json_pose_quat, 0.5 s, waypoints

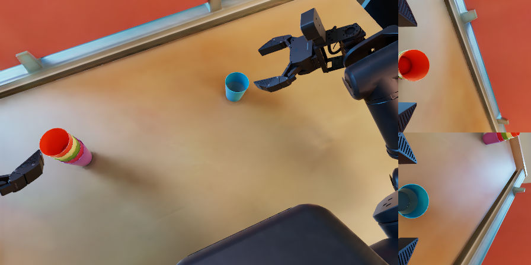R 479 -294 164, 44 63 -64, 82 -57 -1, 108. L 445 309 270, 66 -38 -64, -50 -87 0, 108. Camera 151 22 766, 33 -14 -93, -40 -92 0
{"right": {"position": [0.479, -0.294, 0.164], "rotation": [0.198, -0.804, -0.417, -0.375], "gripper": 0.108}, "left": {"position": [0.445, 0.309, 0.270], "rotation": [0.109, 0.876, -0.234, 0.407], "gripper": 0.108}}

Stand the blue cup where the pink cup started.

{"right": {"position": [0.472, -0.306, 0.183], "rotation": [0.194, -0.804, -0.417, -0.376]}, "left": {"rotation": [0.109, 0.876, -0.234, 0.406], "gripper": 0.107}}
